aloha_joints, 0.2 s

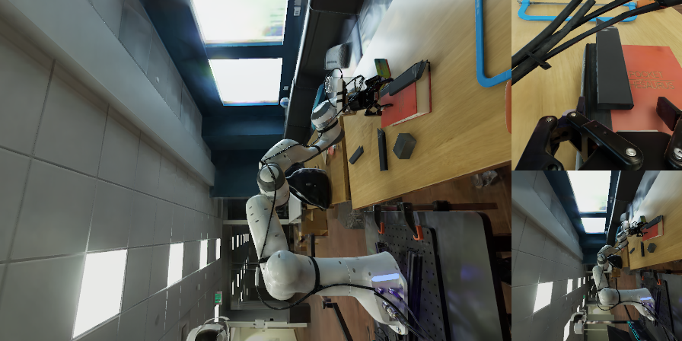R joints 27 74 -12 -65 -35 101 -44, 627 24 57, -15 -83 -54, -99 16 3, 88. Camera 193 -828 516, 18 98 4, 0 4 -100
[0.477, 1.288, -0.217, -1.142, -0.617, 1.761, -0.763, 1.00]

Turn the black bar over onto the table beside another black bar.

[0.495, 1.298, -0.237, -1.132, -0.642, 1.756, -0.738, 0.99]
